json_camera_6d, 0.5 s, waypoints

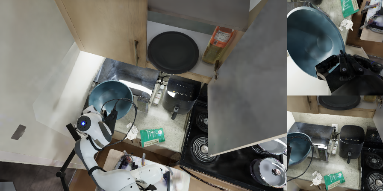R -241 156 1097, 7 9 99, -18 98 -8, 6. Camera 1474, 0 -42 -91
{"arm": {"position": [-0.241, 0.156, 1.097], "rotation": [0.982, 0.172, -0.084, -0.178, 0.981, -0.077], "gripper": 0.006}}

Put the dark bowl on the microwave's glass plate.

{"arm": {"position": [-0.247, 0.193, 1.135], "rotation": [0.986, 0.147, -0.073, -0.153, 0.985, -0.080], "gripper": 0.000}}
